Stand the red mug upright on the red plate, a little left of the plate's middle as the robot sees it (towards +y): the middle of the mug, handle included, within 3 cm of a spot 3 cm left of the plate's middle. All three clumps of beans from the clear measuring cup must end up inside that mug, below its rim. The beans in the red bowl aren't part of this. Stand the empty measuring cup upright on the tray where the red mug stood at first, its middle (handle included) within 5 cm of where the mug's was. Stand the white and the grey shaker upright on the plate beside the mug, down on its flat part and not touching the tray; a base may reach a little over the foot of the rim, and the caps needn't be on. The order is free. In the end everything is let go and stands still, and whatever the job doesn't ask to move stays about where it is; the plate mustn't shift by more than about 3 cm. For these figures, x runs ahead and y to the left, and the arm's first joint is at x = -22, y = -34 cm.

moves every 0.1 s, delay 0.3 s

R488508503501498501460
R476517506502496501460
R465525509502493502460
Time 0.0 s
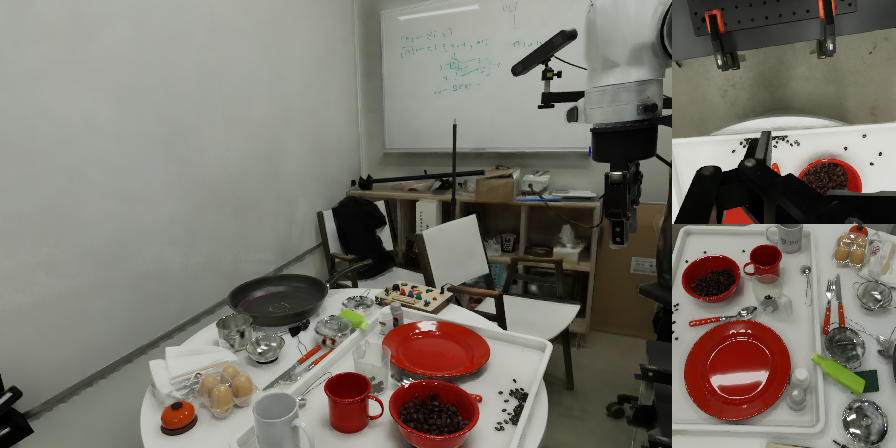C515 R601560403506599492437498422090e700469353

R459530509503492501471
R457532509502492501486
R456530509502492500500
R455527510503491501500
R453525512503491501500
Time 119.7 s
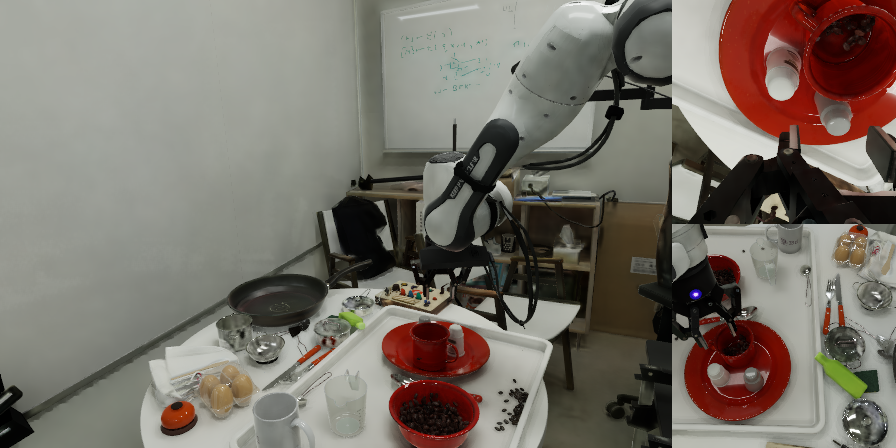C515 R557617493502596527400501506053e604486396

hold
hold
hold
hold
hold
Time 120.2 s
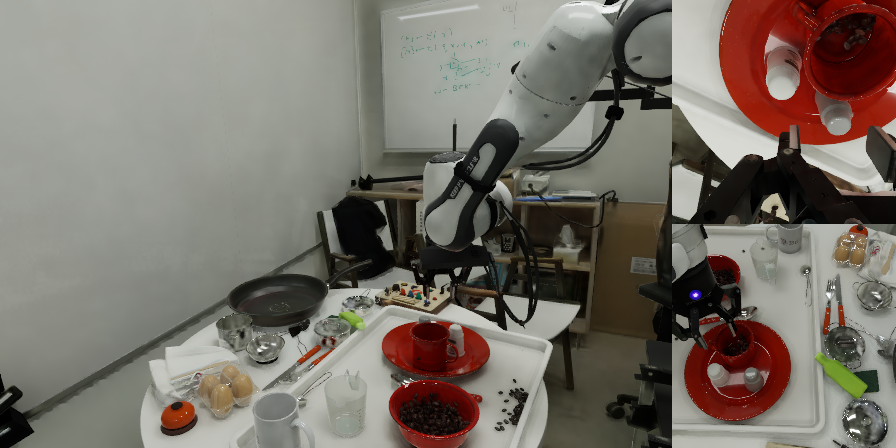C515 R557617493502596527400501506053e604486396

hold
hold
hold
hold
hold
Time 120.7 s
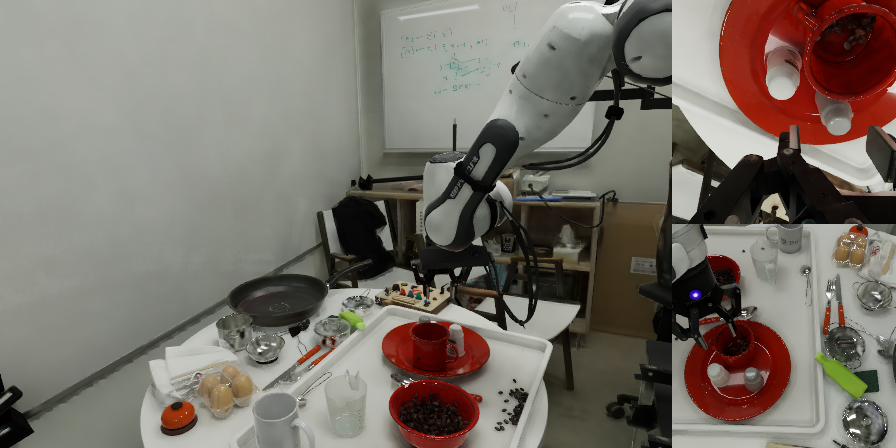C515 R557617493502596527400501506053e604486396

done
